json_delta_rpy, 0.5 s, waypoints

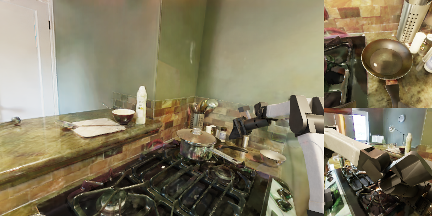R 349 -429 129, 85 -11 -51, -12 -99 0, 74. Camera 150 488 432, 61 -77 -20, -77 -64 8

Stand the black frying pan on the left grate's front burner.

{"arm": {"position": {"x": 8.4, "y": -47.0, "z": -26.6}, "rotation": {"roll": 1.2, "pitch": -1.7, "yaw": 0.1}}}
